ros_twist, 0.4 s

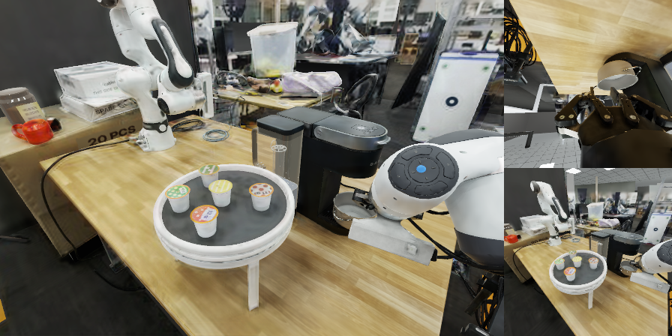R 445 47 129, 31 -63 -71, 91 40 4, 44. Camera 261 584 527, 69 -52 -50, -61 -79 -2

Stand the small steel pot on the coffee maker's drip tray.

twist: {linear: {x: 0.001, y: -0.001, z: 0.002}, angular: {x: 0.00, y: 0.00, z: 0.00}}
gripper: {position: 0.044}
